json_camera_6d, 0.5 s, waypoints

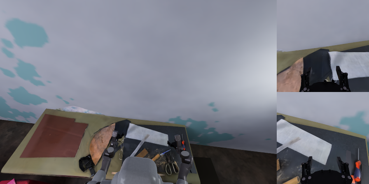R 346 512 1245, -19 -13 97, 98 -14 17, 70. L -207 447 1325, 22 -41 89, 97 20 -15, 70. Camera 1454, 1 -70 -71
{"right": {"position": [0.346, 0.512, 1.245], "rotation": [-0.110, -0.983, -0.148, 0.976, -0.135, 0.173], "gripper": 0.070}, "left": {"position": [-0.207, 0.447, 1.325], "rotation": [0.119, -0.890, -0.441, 0.968, 0.202, -0.147], "gripper": 0.070}}

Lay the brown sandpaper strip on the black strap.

{"right": {"position": [0.346, 0.512, 1.245], "rotation": [-0.110, -0.983, -0.148, 0.976, -0.135, 0.173], "gripper": 0.070}, "left": {"position": [-0.072, 0.572, 1.291], "rotation": [0.410, -0.883, -0.231, 0.792, 0.470, -0.389], "gripper": 0.070}}
